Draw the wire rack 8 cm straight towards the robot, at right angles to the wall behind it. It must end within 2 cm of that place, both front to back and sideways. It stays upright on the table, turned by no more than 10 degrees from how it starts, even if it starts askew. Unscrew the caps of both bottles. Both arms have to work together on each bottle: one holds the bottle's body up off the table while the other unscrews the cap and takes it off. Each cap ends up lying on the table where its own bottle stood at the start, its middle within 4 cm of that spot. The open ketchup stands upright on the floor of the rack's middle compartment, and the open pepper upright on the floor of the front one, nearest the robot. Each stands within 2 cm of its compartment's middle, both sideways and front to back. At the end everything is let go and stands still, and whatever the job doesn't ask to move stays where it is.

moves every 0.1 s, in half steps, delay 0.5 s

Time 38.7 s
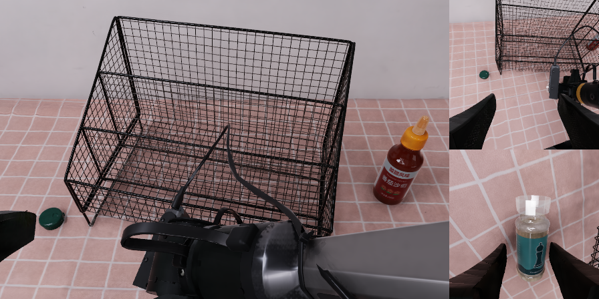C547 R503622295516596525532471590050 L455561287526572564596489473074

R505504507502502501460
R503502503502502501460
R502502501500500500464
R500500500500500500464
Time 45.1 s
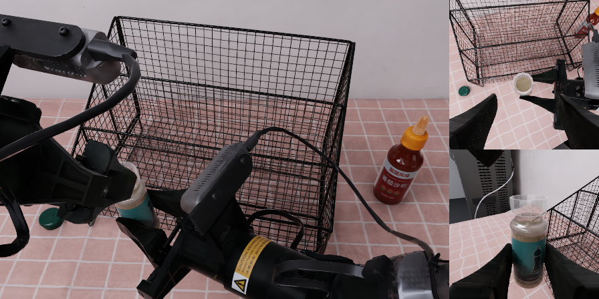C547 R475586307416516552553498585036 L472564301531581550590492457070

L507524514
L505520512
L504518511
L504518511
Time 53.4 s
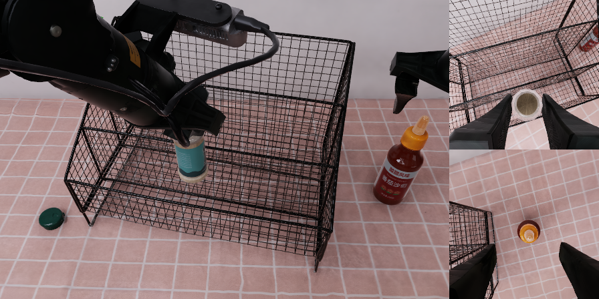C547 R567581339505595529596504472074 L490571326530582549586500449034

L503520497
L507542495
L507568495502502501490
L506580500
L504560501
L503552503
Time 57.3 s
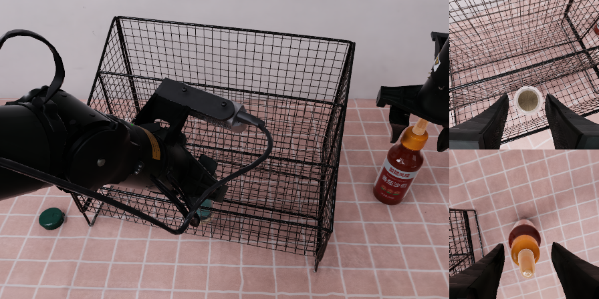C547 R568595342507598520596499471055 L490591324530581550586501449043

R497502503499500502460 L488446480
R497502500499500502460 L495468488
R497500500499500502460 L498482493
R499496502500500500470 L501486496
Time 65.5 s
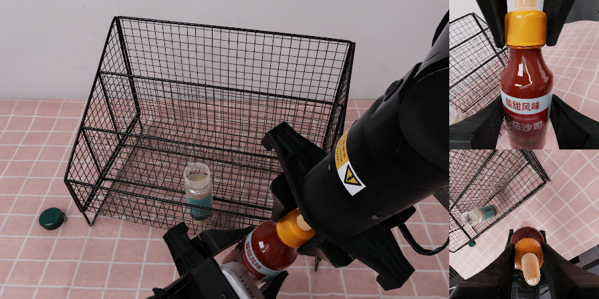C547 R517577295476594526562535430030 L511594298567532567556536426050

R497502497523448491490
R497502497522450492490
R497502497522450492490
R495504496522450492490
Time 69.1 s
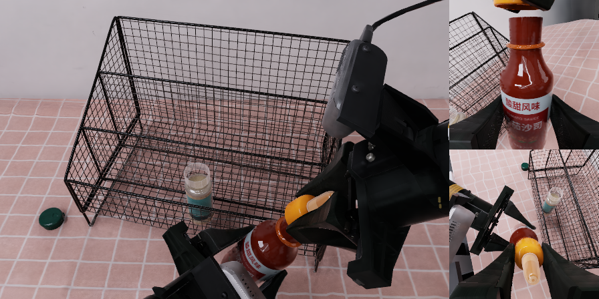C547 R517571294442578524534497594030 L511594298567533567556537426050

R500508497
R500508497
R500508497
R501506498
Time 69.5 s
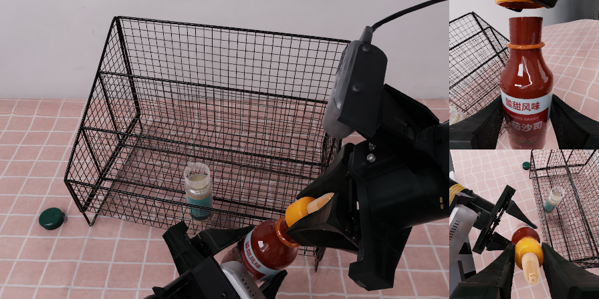C547 R517571293442579522534499594030 L511594298567533567556537426050

R501506498
R501506498
hold
hold
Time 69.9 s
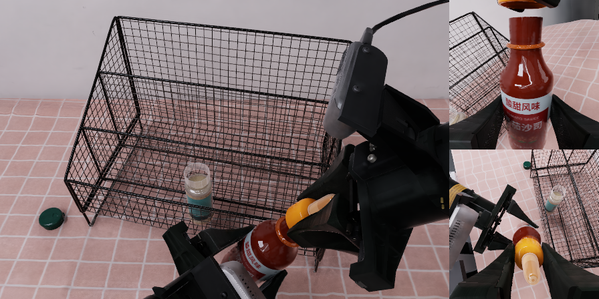C547 R517571293442579522535500594030 L511594298567533567556536426050

hold
hold
R501492498
R505484497
R522484508498502496490
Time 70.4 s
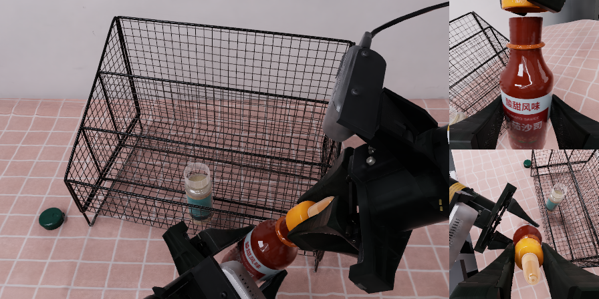C547 R517572293442579521535500594030 L511594298567533567556536426050

R539484519498506493490
R550498537498512490490 L499498502500500497490
R555518549499514486490 L499496502498500496490
R553530555497514485490 L499496502497500495490
R553536558497512485490 L497496500498500493490
R553538558497512485490 L497494500496500492490
R555540559497512485490 L497494500496498492490
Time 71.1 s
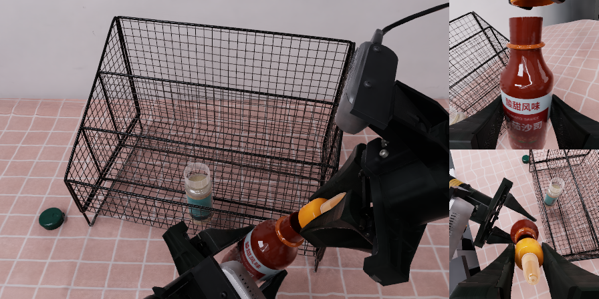C547 R521572294445581520537503593030 L511594298567533567556536426050

R541526545500508487490 L496498499
R539524546502508488490 L494498500498500496490
R543528555502510488490 L493496502497500495490
R551536564500512487490 L492496501496500492490
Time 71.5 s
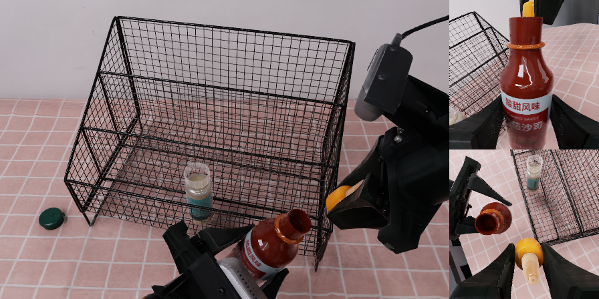C547 R531579303453586520546504589030 L512593298568531566558532425050

R539524554503510490490 L494496498497500495490
R540524555505510488490 L496494499496500492490
R543528560505510488490 L494494500496498492490
R550538568503512487490 L493492502495498490490
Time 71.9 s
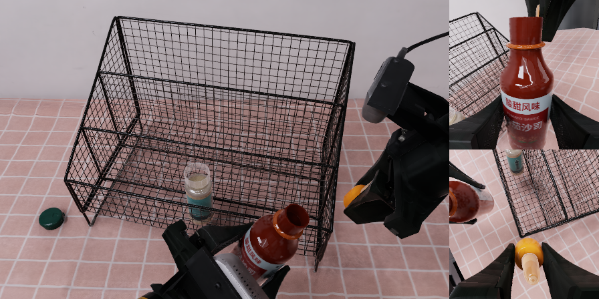C547 R538586308460590518551506586030 L512593299569531566559529425050

R539526554503508490490 L493494499496500492490
R539526554503508490490 L493494499496500492490
R542530559503510490490 L493492499496500492490
R550538568503512487490 L494490500495498490490
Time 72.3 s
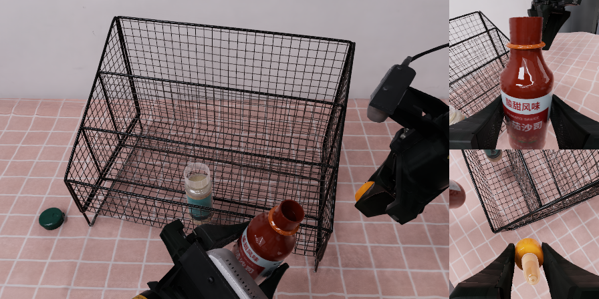C547 R544593315466593517557506582030 L511592299569529566561524425050

R540526555503508490490 L494492500496500492490
R540526555503508490490 L494494500496500492490
R545532559503510490490 L494494500496500492490
R549540565503514490490 L494492500496500492490
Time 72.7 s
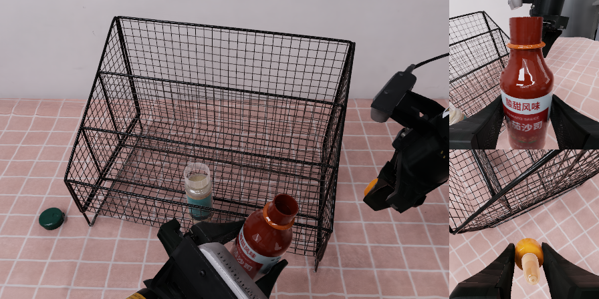C547 R550600322471595515562506579030 L511591299570528566563519425050

R541528553505510491490 L494494498
R538530551505510491490 L494496498498500496490
R537530549505508491490 L494494498498500496490
R537534549505510491490 L494494500498500493490
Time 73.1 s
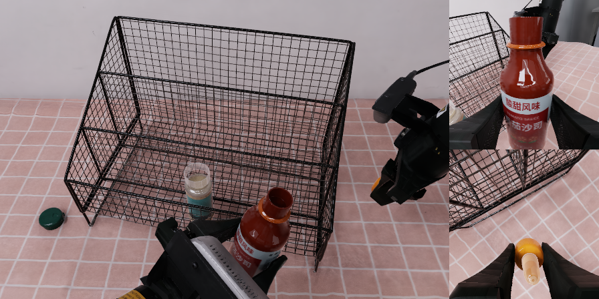C547 R556607328476596514564505576030 L511591300571527565564515425050

R532528546504508493490 L494494500498500493490
R528520542505506494490 L496496499
R520514532507504495490 L494498498
R512512526508504496490 L494498498498500499490
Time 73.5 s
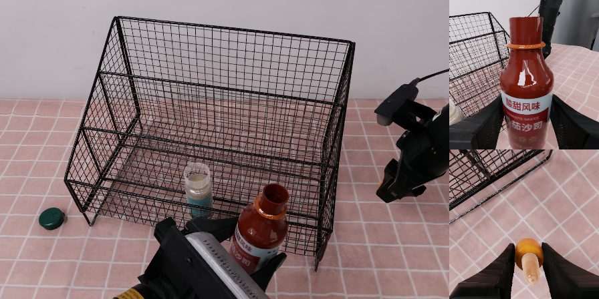C547 R563615335481597513569504572030 L510590300571526565565511425050

R509510521508502496490 L494498498
R507510519508502496490 L496498499498500496490
R507512514505500497490 L497498500
R507514511 L497498500
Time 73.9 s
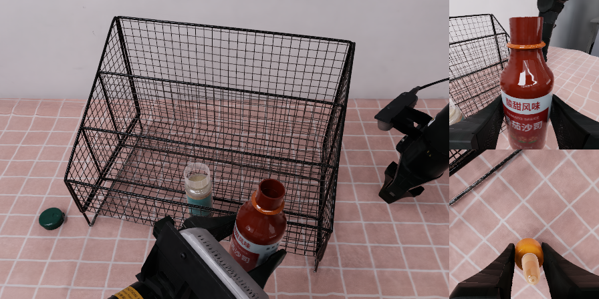C547 R566622338484598512571503570030 L510589300572524565565508425050

R505514510 L497500500498500499490
R504508508
R504502508
R504498508
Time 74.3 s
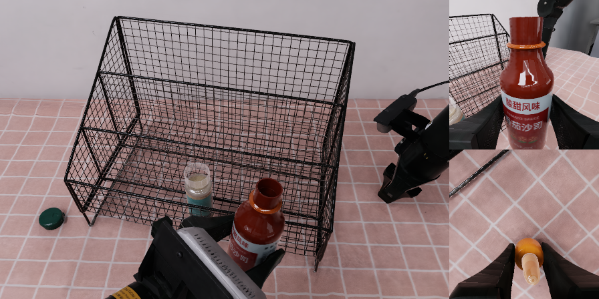C547 R567624340485598514572501569030 L510589300572524565566506425050

R504496508
R502496507
R502496507
R502498504
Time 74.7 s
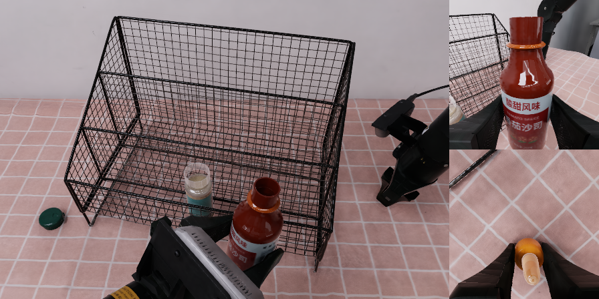C547 R567626340485598514572501569030 L510589300572524565566505425050

hold
hold
hold
hold
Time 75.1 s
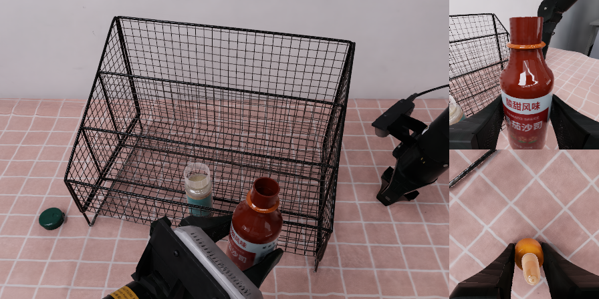C547 R567626341485598515572501569030 L510589300572524565566505425050

R500498500500500500516
R500498500500500500516
R500498500500500500514
hold
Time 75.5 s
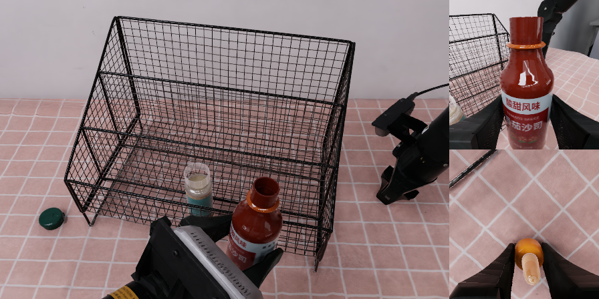C547 R567626341485598515572500569030 L510589300572524565566505425050

hold
hold
hold
R500464500
R501428498
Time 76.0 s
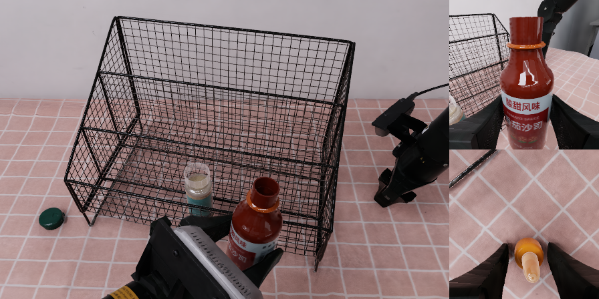C547 R567626341485598515572500569045 L510589300572524565566505425050

R491390489502502501500
R479370482502502504500
R454374461506504508500
R431386442508504512500
R416402426510504516507
R411414417509504518507
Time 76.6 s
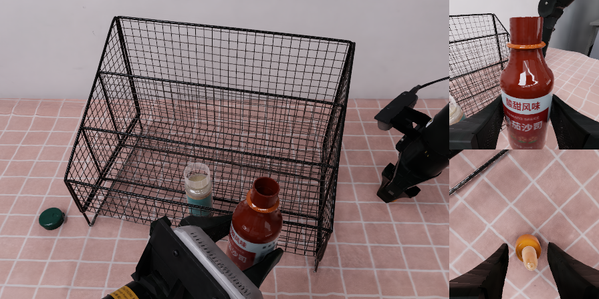C547 R568620341486598516572499570045 L510589300572524565566505425050

R409418413509504521509
R407418411509506523506
R409418410511506525509
R409418410511504527507
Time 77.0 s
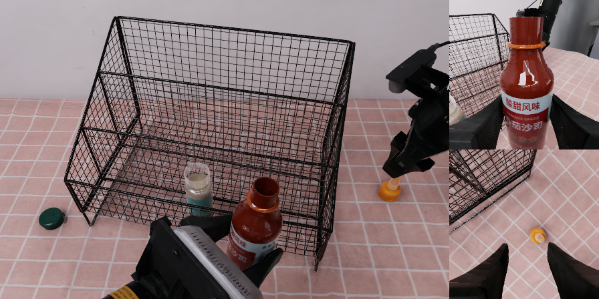C547 R561600336483596522573498569047 L510589300572524565566505425050

R410418411512502529509
R412420412511502530506
R409422415511502533500
R407422418514500533500
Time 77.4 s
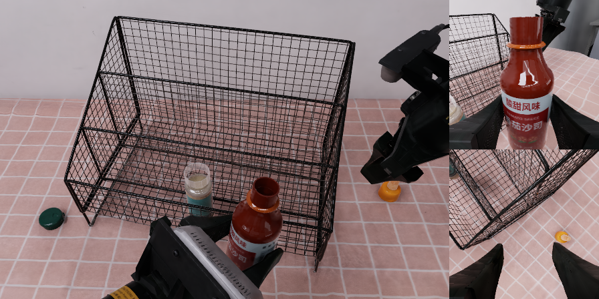C547 R545584321473591530574499568060 L510589300572524565566505425050

R428442442512500526500
R452460464507500519500
R469476481504500514500
R476484488502500510500
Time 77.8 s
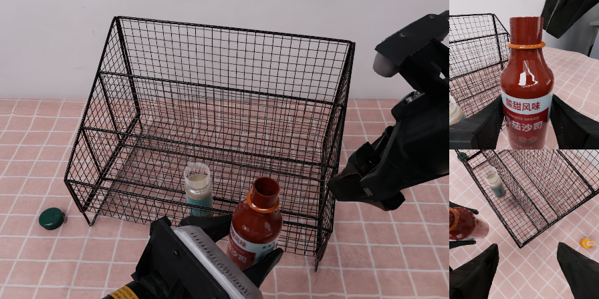C547 R532572307461585536573505568069 L510589300572524565566505425050

R481486489504500508500
R482486490504500508500
R482486490504500508500
R482486490504500508500
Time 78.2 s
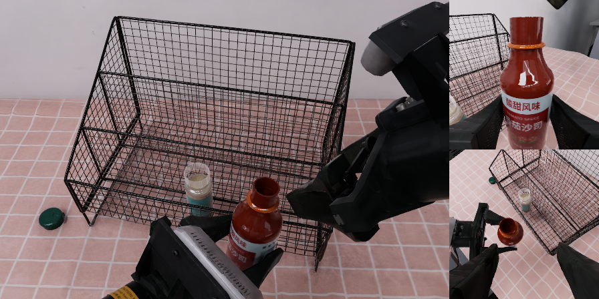C547 R521563298450577540572510569069 L510589300572524565566505425050

R484486491502500507500
R488490495
R493492499
R494492500
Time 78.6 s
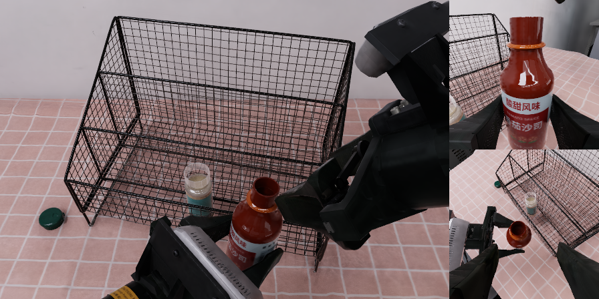C547 R518561296448575540571512570069 L510589300572524565566505425050

R494492500
R494492500
R496492502
R496494502
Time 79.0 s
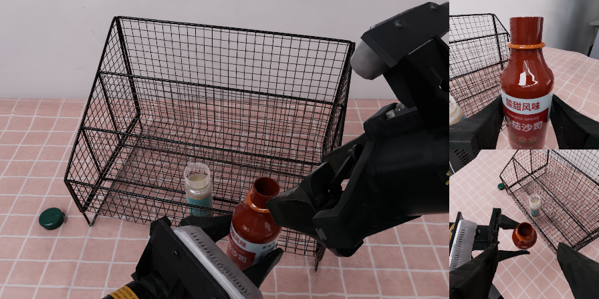C547 R517561295447574540570513570069 L510589300572524565566505425050

R497494500
R499496502
hold
hold
hold
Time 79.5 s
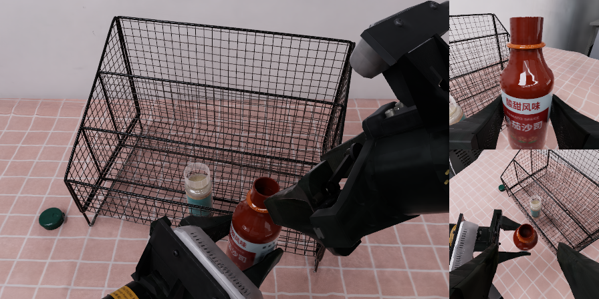C547 R516560295446574541570513570069 L510589300572524565566505425050

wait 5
R487516510502500501495
R476528516502500501495
R472540521
R481544513
R485544511497502495486
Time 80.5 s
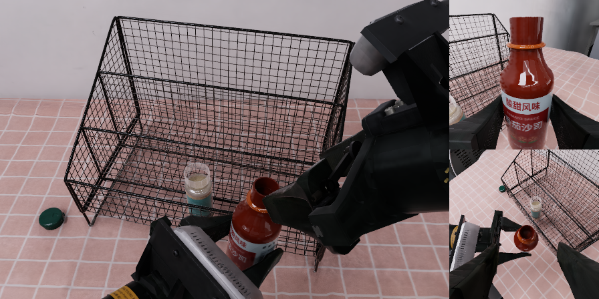C547 R516560295446573541570513570069 L510589300572524565566505425050

R485540508497502495486
R487540510497500495493
R488540508497500495500
R490538505497500495500
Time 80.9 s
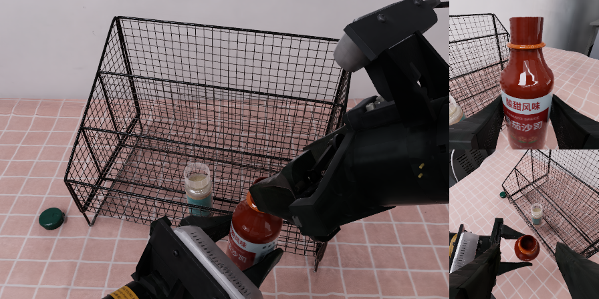C547 R513561297444570543570513570064 L510589300572524565566505425050

R490538505497500495500
R492538506497500495500
R493536505497500495500
R496532502497500495500
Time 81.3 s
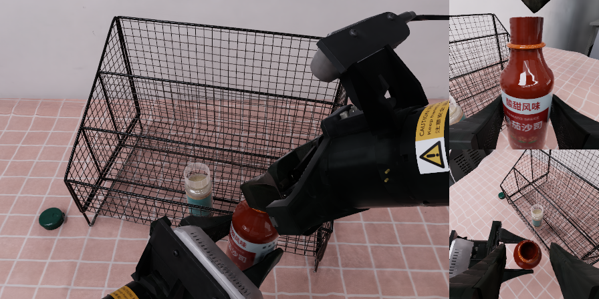C547 R510564299444570544571513569051 L510589300572524565566505425050

R498528499497500495500
R500526497497500495500
R503526497497500495500
R503526497495498493460
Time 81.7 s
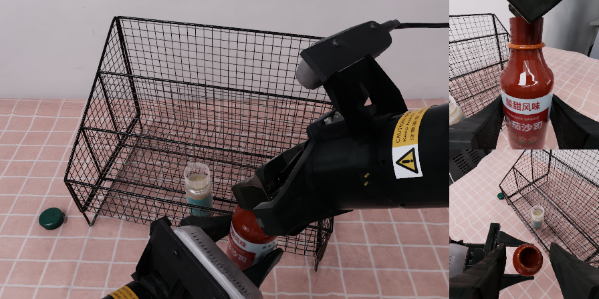C547 R508566301444570544571513569051 L510589300572524565566505425050

R503526497495498493460
R503520497497500495464
R503516497498500496475
R503514497497500497475
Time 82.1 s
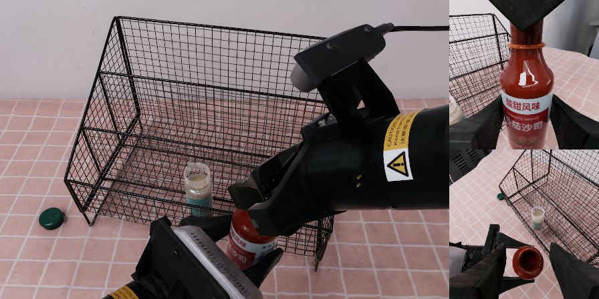C547 R508566301444570545571513569051 L510589300572524565566505425050

R503512497498500496475
R504512498 L502496501
R503510497 L502496501
R504510498 L502496501
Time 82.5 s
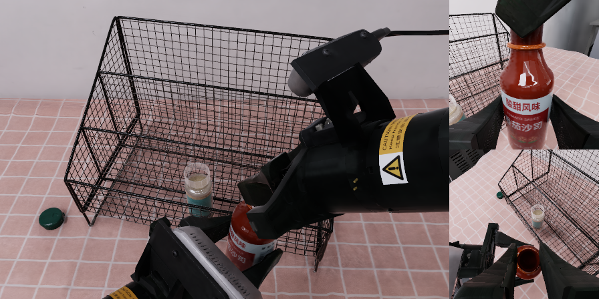C547 R508568301444570544571513569025 L509589300572524565566505425050

R504508498 L502496501
R504508498 L502496501
R503508500 L502496501
R503508500 L502494501
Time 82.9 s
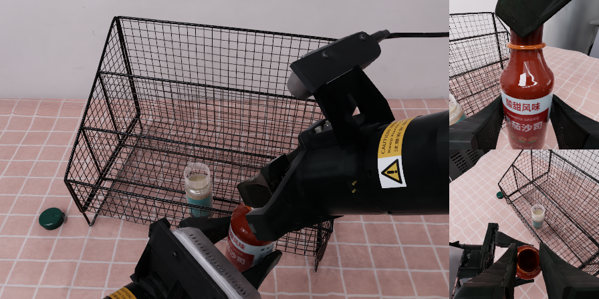C547 R508568301444570544571513569025 L509589300572524565566505425050

R503506500 L502496501
R503506500 L502494501
R503506497 L502494501
R503504497 L502494501
R501504498 L502494501
R503504500 L502496501
L502496501
L502496501501500498524
L502496501501500498524
L500496500501500498519
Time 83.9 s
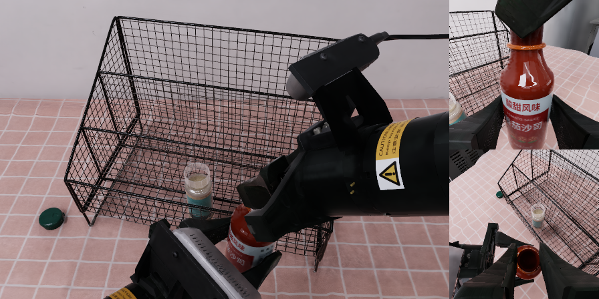C547 R507568301445570544571513569025 L509590300572525564566505425050

R490470505505500510490 L493524496495498506500
R487456510507500514490 L488534498492498509500
R488458508507500514490 L488532498492498509500
R488460508507502514490 L488530498492498509500
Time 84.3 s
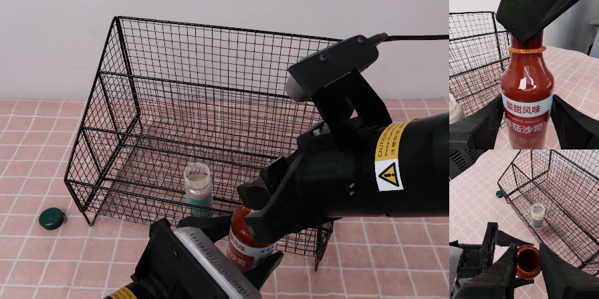C547 R508571300447573543571512569025 L510587300573522565565505424061

R491466508507502511490 L473522480494498508500
R492474506505502510490 L457512464495500506500
R488468514500504506490 L442492454497500500500
R486462520497506503490 L442474448
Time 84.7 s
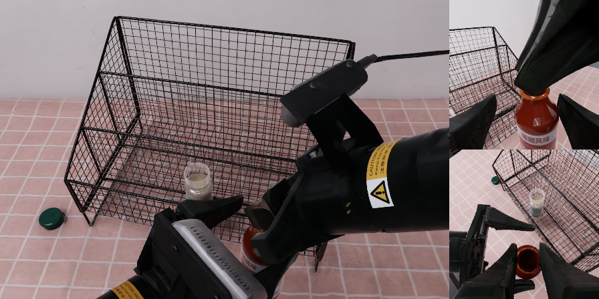C547 R509575300449576540571510570025 L511584300574518565565505424072

R482456524496508502490 L440464447500504494500
R487480518494506498490 L460476461501504496500
R483476535494508492490 L466470472501506493500
R479462556493510489490 L468456479502506488500
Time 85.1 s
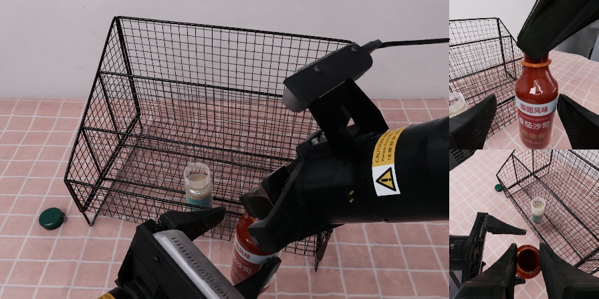C547 R508570300446573542570511570025 L505587298572522566567505426072

R478458573496514489490 L480462483502506491500
R481464578499514489490 L492482488501506496500
R486480569500514487490 L502496491
R489488572499514486490 L504498493
